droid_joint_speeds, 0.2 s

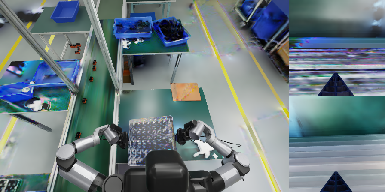R joints -31 -69 26 -120 -84 78 48, 296 -189 122, 0 30 -95, -100 3 0, 0. L joints 98 136 88 -122 100 46 -50, 294 171 120, -1 -31 -95, 100 0 -1, 0. Camera 68 48 1243, 50 -1 -87, -4 -100 -1

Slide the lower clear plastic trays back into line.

[0.01, 0.00, 0.00, 0.01, 0.00, 0.00, 0.00, 1.00, -0.01, 0.01, 0.00, 0.00, 0.00, 0.01, -0.01, 1.00]
